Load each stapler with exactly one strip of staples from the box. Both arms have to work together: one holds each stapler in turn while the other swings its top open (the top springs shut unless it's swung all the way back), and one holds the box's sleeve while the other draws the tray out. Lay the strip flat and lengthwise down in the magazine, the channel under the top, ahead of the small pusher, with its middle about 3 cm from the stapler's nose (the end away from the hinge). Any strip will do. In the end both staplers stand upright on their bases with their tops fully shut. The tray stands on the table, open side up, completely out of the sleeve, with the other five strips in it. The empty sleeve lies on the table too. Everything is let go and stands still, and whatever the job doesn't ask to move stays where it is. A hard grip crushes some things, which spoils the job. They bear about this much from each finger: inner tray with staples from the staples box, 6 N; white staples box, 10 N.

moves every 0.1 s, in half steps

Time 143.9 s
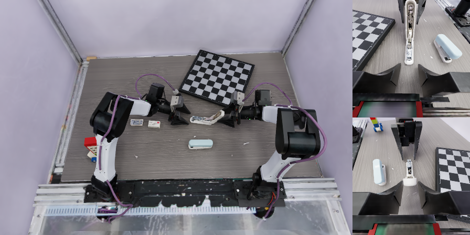C561 R539717367405525521522501597043 L508727372595526484484499401051

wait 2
R498496507506498499500 L500504502
R495490512510496498500 L504506501
R491488513509494496500 L515510501
R486486512507490494500 L526512498500502502500
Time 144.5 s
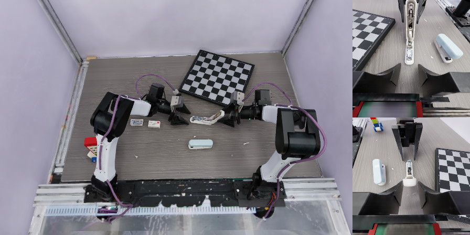C561 R538717368405525521522500598043 L508728372595526484484499401051

R487488505501492496500 L532512496
R491496496495494495500 L538508497
R496504491491496498500 L536500503
R497504495495498497500 L529498509
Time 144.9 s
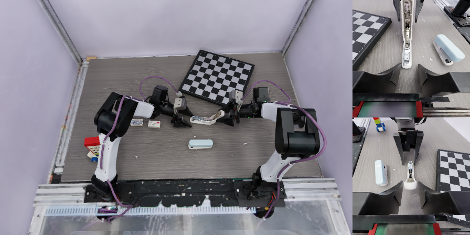C561 R537716367405526517518502598043 L511730369595526481481497402051

R496500501 L518498514504496501500
R497498505 L514498515504494501500
R497498505 L512498516505496503500
R497498505 L512498514505496503500
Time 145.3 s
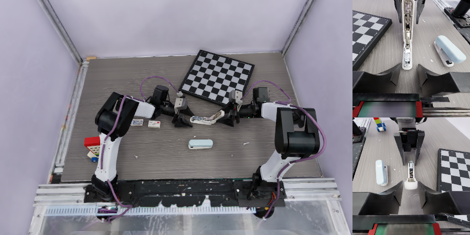C561 R537716367405527517518502598043 L512730370595525482482497402051

R497498505 L510498514505496503500
R498496507 L509498510
R499498504 L506498507
L503500503
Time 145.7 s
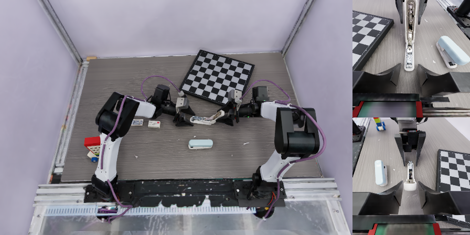C561 R536715367405527517518501598043 L513730371595527484483499401051

hold
hold
R500500500500500500481 L500500500498500500463
R500500500500500500481 L500500500498500500463
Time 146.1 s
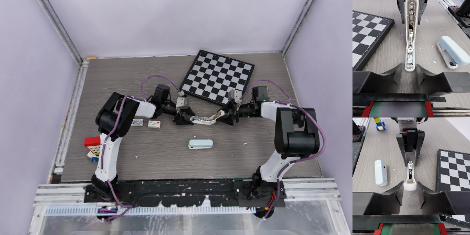C561 R537715368405527517518501598038 L514730372595527484484499401042

R500500500500500500486 L500500498498500500473
L500500498500502500486
L500500498500502500486
L500500498500500500486
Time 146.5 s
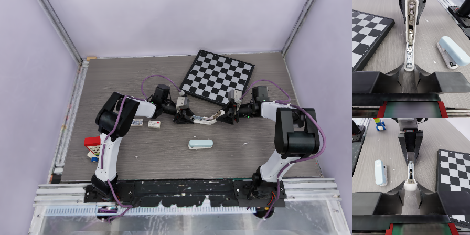C561 R537715368405527517518501598029 L514730372595527484484499401029

R494496501500500500506
R490492502500500498500
R483488504499500496500
R475484506498500492500
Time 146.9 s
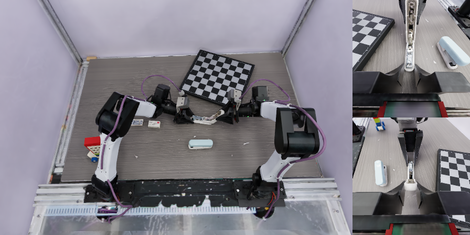C561 R536715368406528517518502598029 L514730372595527484484498401029

R465484509500500490500
R459484510500500490500
R455488511500500490500
R455492511499502488500
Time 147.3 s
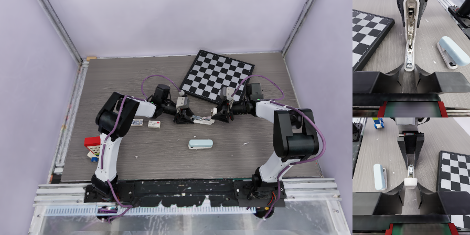C561 R531714369407533516517502599029 L514730372595527484484498401029

R453498512499502488500
R453502512499504488500
R455508511499504488500
R455512511500504490500
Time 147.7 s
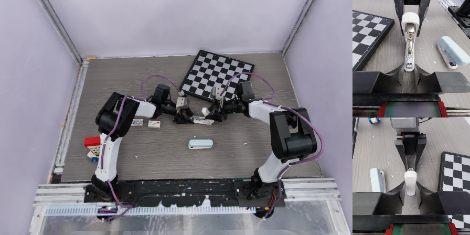C561 R524716370410541516518501598029 L514730372595527484484499401029

R457518511498502490500
R459524510498500492500
R465526509498500492500
R469528508498500492500
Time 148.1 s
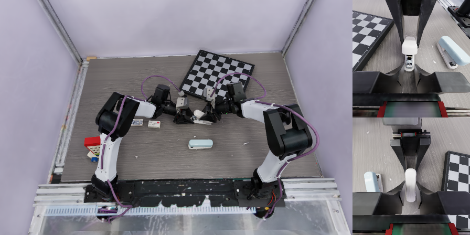C561 R519720371413546515517501598029 L514730372595527484483499401029

R475526506499500494500
R479524505499500494500
R483520504
R484518504500500498500
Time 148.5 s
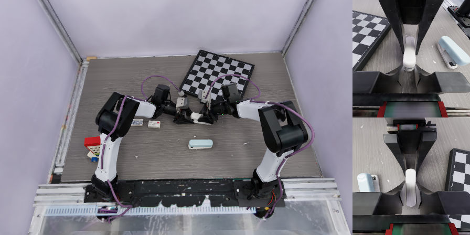C561 R516724371415551514517501598029 L514730371595527484483499401029

R488510503
R490504502
R490502502
R490504502
R490502502
R490502502
R490502502
R490502502
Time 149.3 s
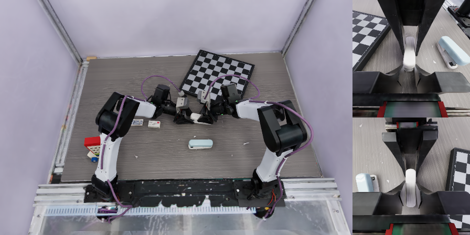C561 R516725371415551514517501598029 L514730371595527484483499401029

R507488496500500502528 L494496499500500500527
R524472490500500502528 L489492499500500500527
R522456497502500501521 L487488499500500500524
R517440504507500502500 L484484502
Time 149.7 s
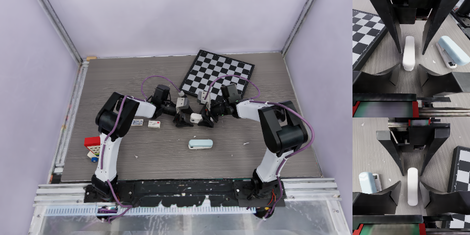C561 R517724369416553513517503599056 L513730371595527484484498401055

R515426511512500505500 L473482498498504500500
R516422515514498507500 L463480493498506500500
R530420488499498502500 L439462495496506499500
R542416463483498498500 L419444499495506497500
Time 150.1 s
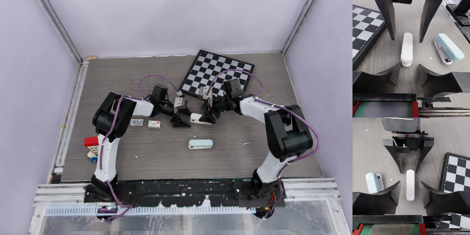C561 R518716371416552514516500599056 L508730370594530483484495401055

R530414472486500501500 L426424508499504494500
R516418488495502503500 L444406514504504491500
R503442497501500506500 L475414514509506487500
R500460502503502505500 L491426515511506487500
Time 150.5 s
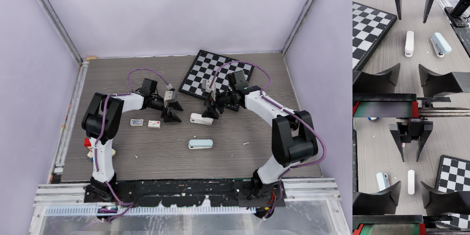C561 R520706370416553513517502599056 L499722373594531485486494401055

R502472500503502505500 L498448507509506487500
R504474499501502506500 L501462504507506488500
R506474501503502505500 L501462506507506488500
R506474501503502505500 L503462505507506488500
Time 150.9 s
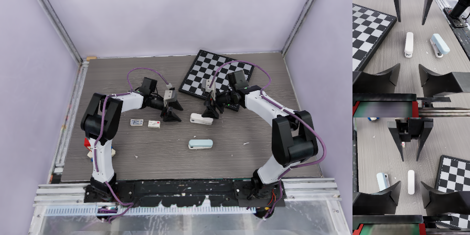C561 R520706370416553513517502599056 L499721373594532485486494401055

R504474501503502505500 L501462506509506487500
R504474501503502505500 L503462505509506487500
R504476499 L502464508507506488500
R502482500 L502470508506504490500
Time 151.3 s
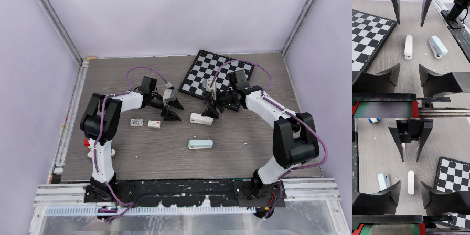C561 R520704370416552514517501599056 L500718373594529483484496401055

R502490500 L499482506505502495500
L498496500
L500504498
L500508498
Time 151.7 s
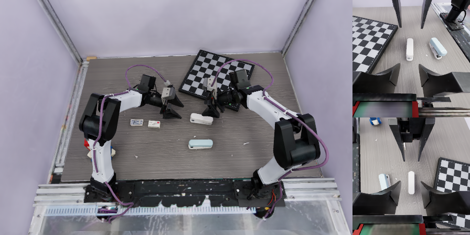C561 R520703370415551514517501599056 L500715374595526483483499402055

L500508498
L500506498
L500506498
L500506498
L500506498
L500506498
L500506498
L500506498
L500506498
L498506499
L498506499
L498506499
L498506500
L500504500
hold
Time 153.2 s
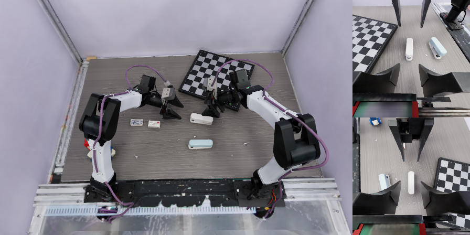C561 R520703370415551514517501599056 L500716374595527483483499402055

hold
hold
hold
hold
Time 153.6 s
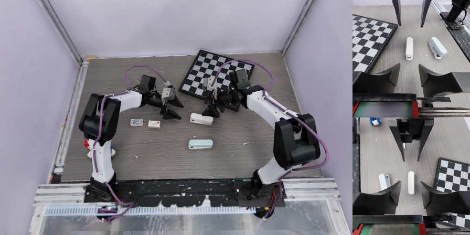C561 R520703370415551514517501599056 L499716374595527483483499401055

hold
hold
hold
hold
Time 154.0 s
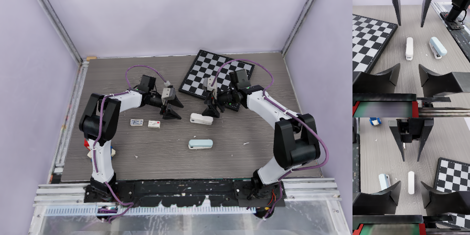C561 R520703370415551514517501599056 L499716374595527483483499401055

hold
hold
hold
hold
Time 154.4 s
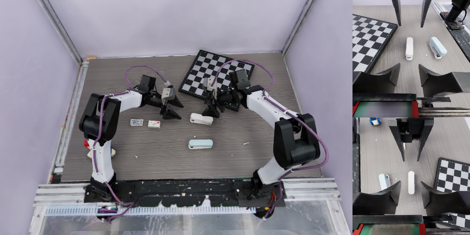C561 R520703370415551514517501599056 L499716374595527483483499401055

done
